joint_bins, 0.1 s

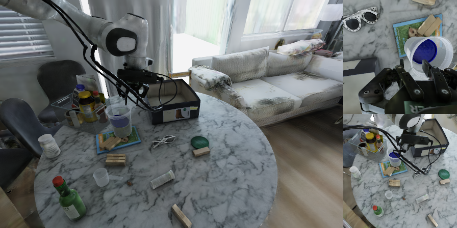R joints 4 28 -7 -95 12 116 -54, 644 3 174, -12 12 -98, -70 70 18, 44. Camera 200 -513 570, 68 46 -57, 56 -83 1

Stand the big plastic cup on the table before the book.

128 129 128 126 128 131 128 128
